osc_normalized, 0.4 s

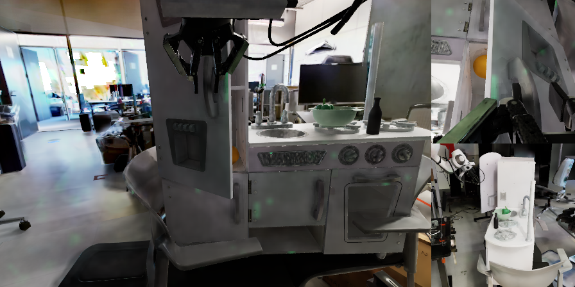R 614 289 155, 55 -9 -83, 17 99 0, 34. Camera 216 402 145, 92 -30 -24, -31 -95 -4

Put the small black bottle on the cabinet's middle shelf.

[-0.018, -0.003, 0.003, 0.000, 0.000, 0.000, 0.23]
